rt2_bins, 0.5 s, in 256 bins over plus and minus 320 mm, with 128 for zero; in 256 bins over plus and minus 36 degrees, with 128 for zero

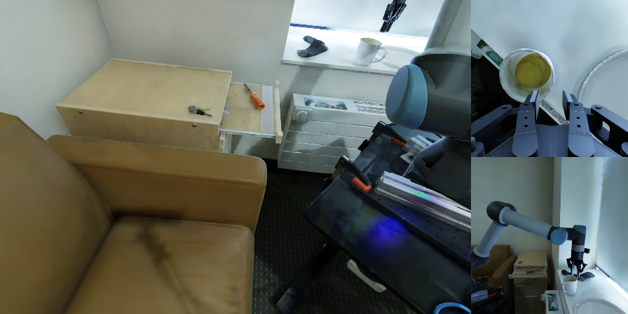R 430 -582 187, 1 8 -100, -9 -99 -8, 30. Camera 121 629 469, 47 -51 -72, -69 -72 6

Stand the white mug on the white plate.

0 134 129 122 128 128 128 189
